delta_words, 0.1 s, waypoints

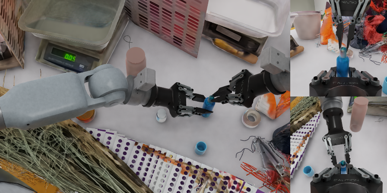R 179 849 400, -59 79 13, 20 -1 98, 14. L 174 907 401, 91 42 -1, -1 0 -100, 29. Camera 952, 0 90 43, 100 0 0

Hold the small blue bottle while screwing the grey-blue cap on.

R down 1 near 4 cw 18 close 14 L cw 1 close 13
